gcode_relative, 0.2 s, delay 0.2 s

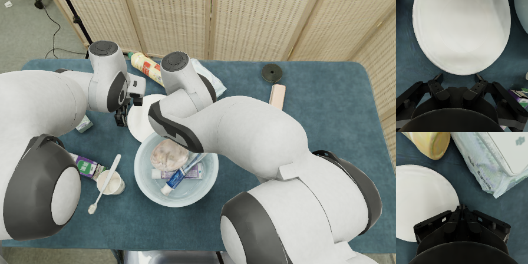R 621 74 20, 2 -4 -100, 18 -98 5, 1. L 604 296 23, -9 8 -99, -99 -11 8, 85. Camera 234 -8 851, 37 4 -93, 11 -99 0

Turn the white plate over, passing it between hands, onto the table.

T1 G91 G1 X0.1 Y0.4 Z0.0 A0.0 B0.0 C0.0 S0.0
T2 G91 G1 X-2.3 Y-2.2 Z6.3 A-0.4 B4.0 C0.2 S85.0
